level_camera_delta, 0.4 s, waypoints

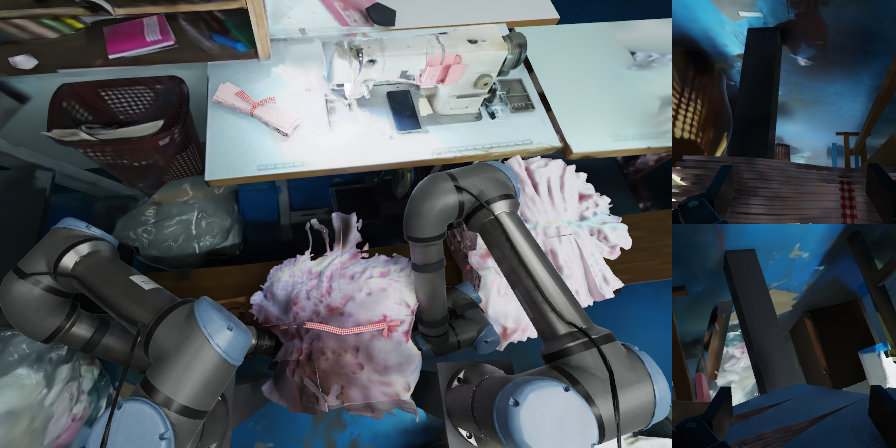R 177 1076 41, -78 42 -46, 36 -30 -88, 88. L -66 1070 38, 82 56 -8, 5 7 100, 87. Camera 792, 3 92 38, 100 -3 0

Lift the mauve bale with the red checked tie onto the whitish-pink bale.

R500500500 L499492513508499497501
